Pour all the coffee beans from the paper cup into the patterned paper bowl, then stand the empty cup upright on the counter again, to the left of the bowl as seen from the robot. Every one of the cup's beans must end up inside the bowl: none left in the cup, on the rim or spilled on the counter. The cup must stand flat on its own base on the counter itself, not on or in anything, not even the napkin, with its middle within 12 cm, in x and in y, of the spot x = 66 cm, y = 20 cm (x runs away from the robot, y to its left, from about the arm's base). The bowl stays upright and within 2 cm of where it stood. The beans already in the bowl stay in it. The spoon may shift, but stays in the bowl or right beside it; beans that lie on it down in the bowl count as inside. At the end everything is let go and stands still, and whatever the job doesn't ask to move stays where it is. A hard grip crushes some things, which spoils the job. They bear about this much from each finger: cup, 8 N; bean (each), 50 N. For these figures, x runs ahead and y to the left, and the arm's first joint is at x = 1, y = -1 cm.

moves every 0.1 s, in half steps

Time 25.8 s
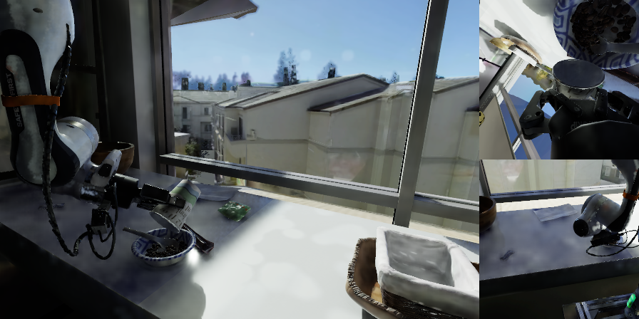C512 R466569402591536521461553575078e411435340

R497494487505498506500
R498496489504498505500
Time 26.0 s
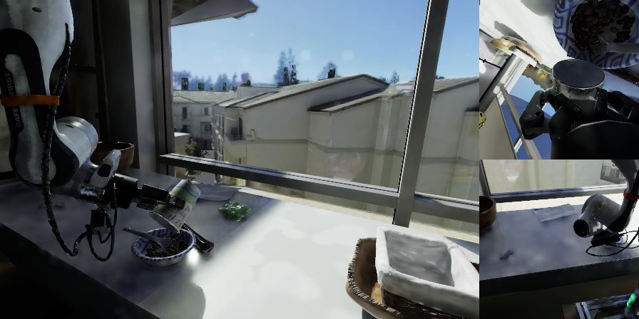C512 R466568402591536522461552576078e410435340

R496496490502496506500
R498496489
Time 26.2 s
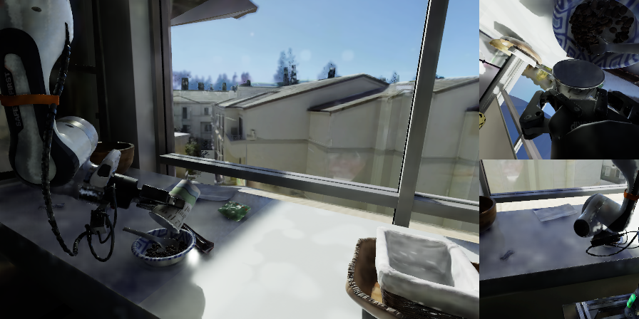C512 R466569402590537522460552576078e410434339

R499494490
R501494492
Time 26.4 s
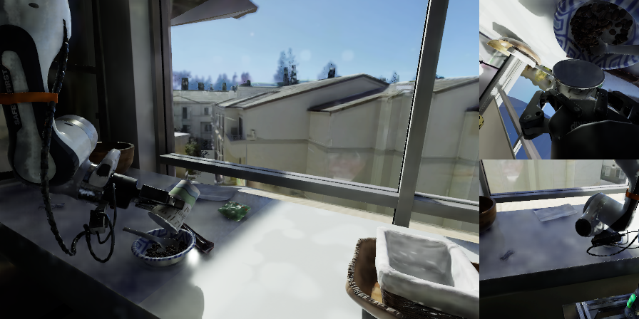C512 R466568401590538523459551576078e410434338

R502494496
hold
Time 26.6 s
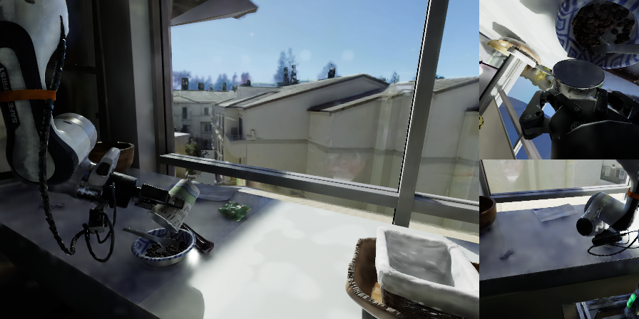C512 R466568400589538523458550576078e409433337

hold
R500504503
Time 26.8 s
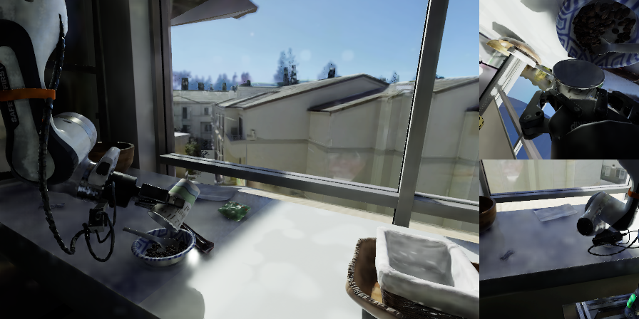C512 R466567400589538524458550576078e409433336

R500504503
R500504503
R500504503
R500504503
R500504503
R500504503
R500482503485494495500
R500460503471488491500
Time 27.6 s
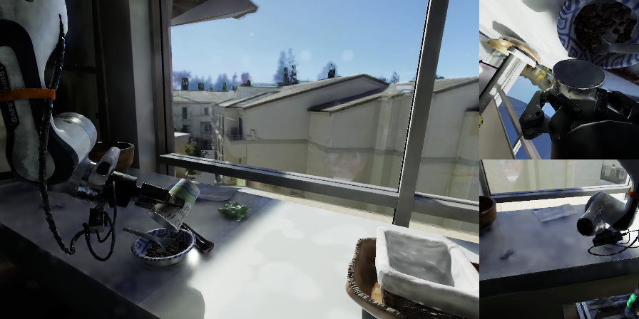C512 R466567400589538524458553574078e409433336

R500460503444478485500
R500464500423470479500
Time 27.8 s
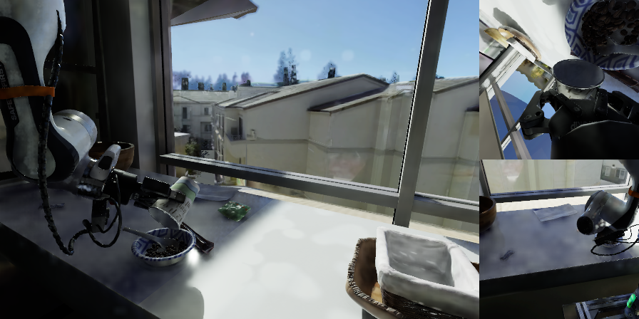C512 R466565401589538524456564563078e408432335

R499472496400462473500
R498482491383454469500
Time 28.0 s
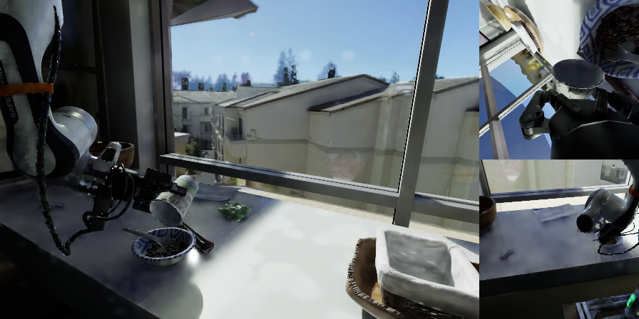C512 R466564402589538525455580540078e408432333

R496488490372450466500
R498488489368448464500
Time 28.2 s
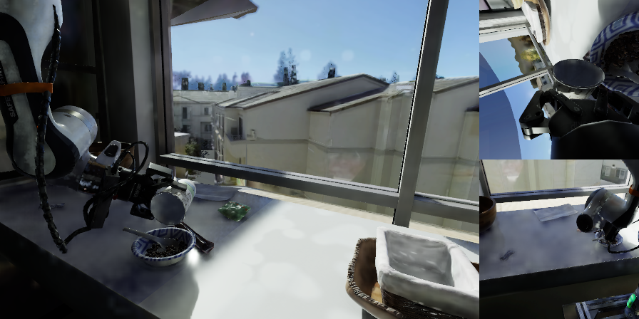C512 R466564402589538525458589516078e407432333

R498488489378452466500
R498488489386456470500
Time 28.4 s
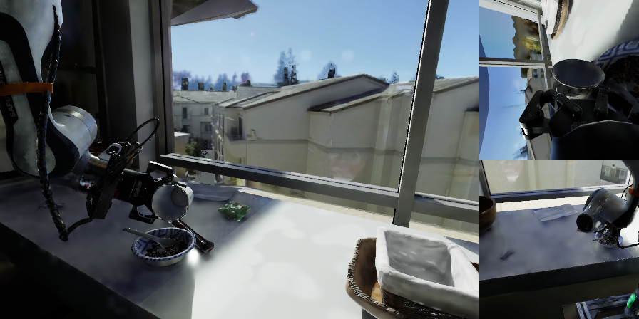C512 R466564402589538525469591473078e407432333

R483486514412468476500
R466484540436478482500
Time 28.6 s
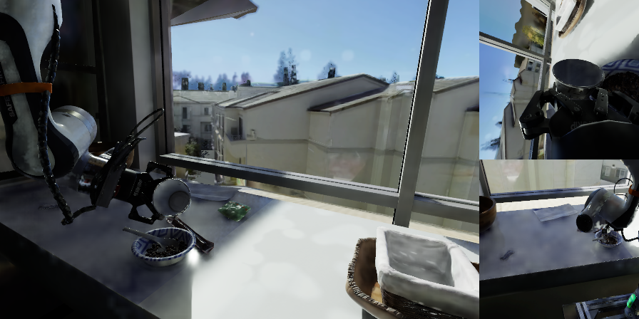C512 R465564402589538524477584451078e407432333

R458482555457486487500
R453482573465488488500
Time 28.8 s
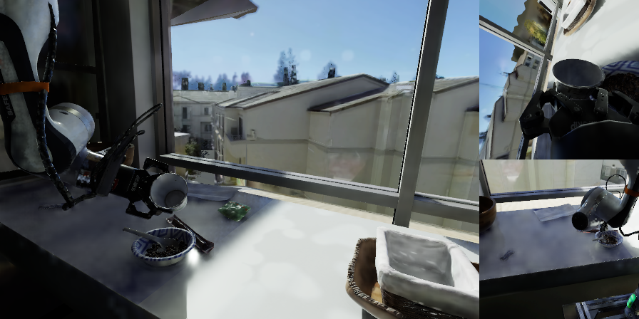C512 R462562407589538525482580442078e406432334

R451488578465490488500
R451496580465492488500
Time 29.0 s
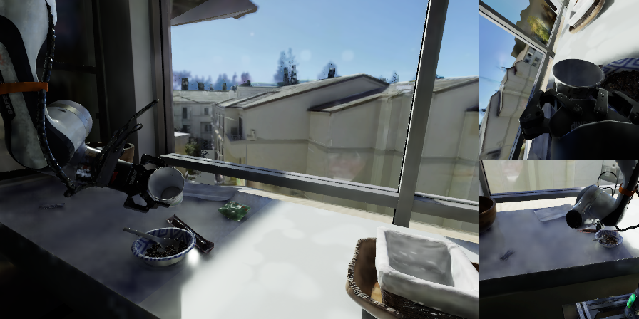C512 R458560412589537526487576436078e405432335

R449504584465494488500
R447508586465494488500
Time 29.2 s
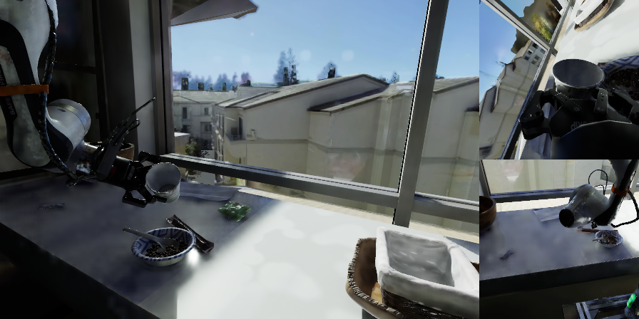C512 R455559418589537526491571430078e405433339

R448512583465494488500
R448514583463494488500
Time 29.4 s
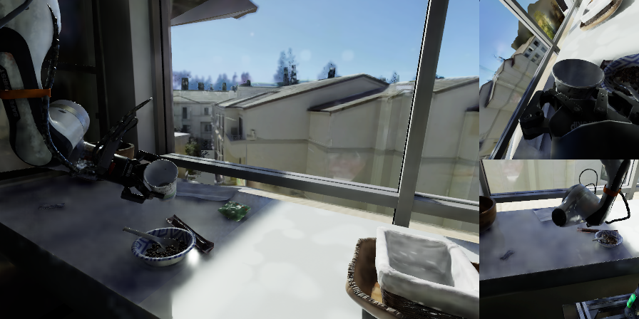C512 R451559424589536526496566425078e405435343

R448516583461494489500
R451518578464494489500
